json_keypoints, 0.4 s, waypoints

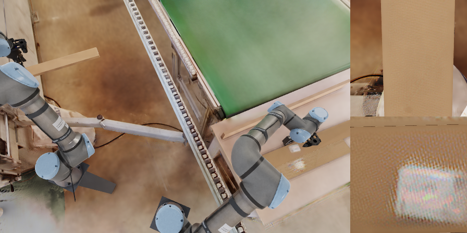R 640 -818 7, -11 -9 -99, -68 73 1, 87. L 448 824 168, -2 2 -100, -70 -71 0, 88. Camera 44 -314 1187, 38 15 -91, 37 -93 0
{"right": {"points": [652.5, -807.2, 125.8, 676.2, -857.3, 6.6, 603.3, -778.4, 7.4]}, "left": {"points": [449.7, 822.5, 287.9, 409.7, 786.1, 168.1, 485.4, 862.6, 167.9]}}

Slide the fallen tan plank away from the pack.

{"right": {"points": [594.0, -863.4, 129.1, 619.3, -912.9, 9.9, 545.0, -835.1, 10.4]}, "left": {"points": [449.6, 822.6, 288.1, 409.6, 786.2, 168.3, 485.3, 862.7, 168.1]}}
